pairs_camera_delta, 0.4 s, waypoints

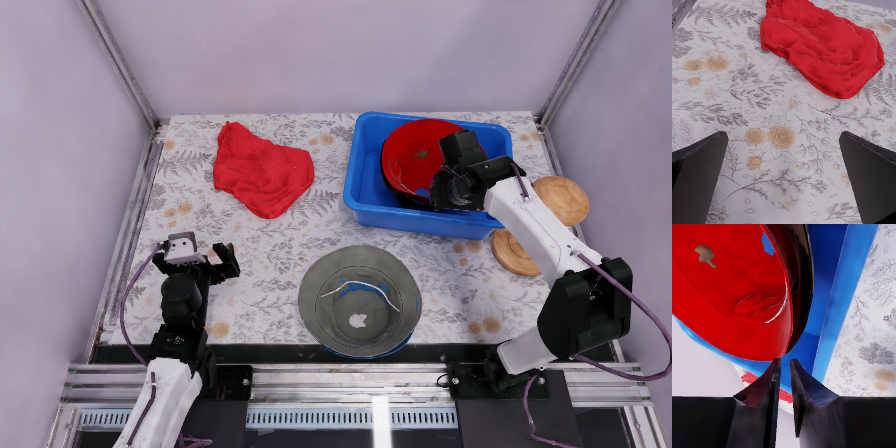R 214 -66 948, 8 3 100, -10 99 -2, 9. L -280 57 960, -7 -77 63, 98 -16 -9, 92. Camera 976, -2 -51 -86

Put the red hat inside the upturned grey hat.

R: position x=+0 y=+3 z=+1 rotation rx=-0.8 ry=+0.2 rz=-0.1 grip=-1 | L: position x=+0 y=+0 z=+0
